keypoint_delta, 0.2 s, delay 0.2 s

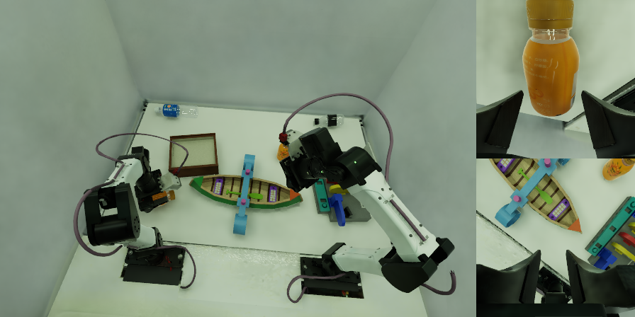R 186 669 379, -33 83 45, 81 0 59, 37. L -331 896 412, 6 100 2, 37 0 -93, 87. Camera 944, 2 83 56, 100 -2 0

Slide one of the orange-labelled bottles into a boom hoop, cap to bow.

R500500500496500497504500503 L500502501505499494502501503
